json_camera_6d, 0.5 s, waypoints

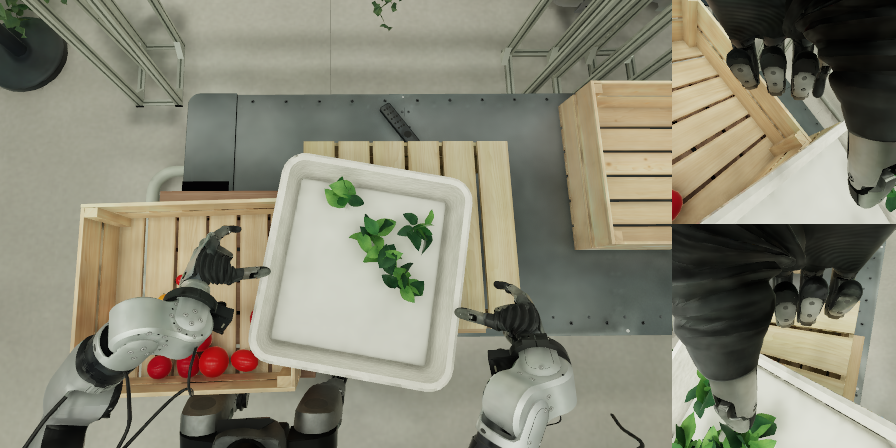R 222 125 570, -59 -19 78, 78 -36 51, 77, tips 2 44 140, -1 145 141, -14 81 89, -26 80 83, -44 85 83. L -139 48 586, 73 -12 68, -56 -67 48, 77, tips -11 46 140, -10 143 139, 6 83 88, 19 85 82, 36 92 81. Camera 1027, 1 -17 -99
{"right": {"position": [0.222, 0.125, 0.570], "rotation": [-0.182, -0.913, -0.364, 0.783, -0.359, 0.508], "gripper": 0.077, "thumb": [0.002, 0.044, 0.140], "index": [-0.001, 0.145, 0.141], "middle": [-0.014, 0.081, 0.089], "ring": [-0.026, 0.080, 0.083], "little": [-0.044, 0.085, 0.083]}, "left": {"position": [-0.139, 0.048, 0.586], "rotation": [-0.399, 0.732, 0.553, -0.561, -0.672, 0.484], "gripper": 0.077, "thumb": [-0.011, 0.046, 0.140], "index": [-0.010, 0.143, 0.139], "middle": [0.006, 0.083, 0.088], "ring": [0.019, 0.085, 0.082], "little": [0.036, 0.092, 0.081]}}

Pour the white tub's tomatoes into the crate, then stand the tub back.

{"right": {"position": [0.222, 0.123, 0.566], "rotation": [-0.172, -0.907, -0.385, 0.777, -0.365, 0.514], "gripper": 0.080, "thumb": [0.001, 0.045, 0.140], "index": [-0.001, 0.144, 0.141], "middle": [-0.014, 0.081, 0.089], "ring": [-0.026, 0.080, 0.083], "little": [-0.044, 0.085, 0.083]}, "left": {"position": [-0.132, 0.050, 0.579], "rotation": [-0.392, 0.721, 0.571, -0.537, -0.684, 0.494], "gripper": 0.080, "thumb": [-0.011, 0.046, 0.140], "index": [-0.009, 0.143, 0.139], "middle": [0.006, 0.083, 0.088], "ring": [0.019, 0.085, 0.082], "little": [0.036, 0.092, 0.081]}}
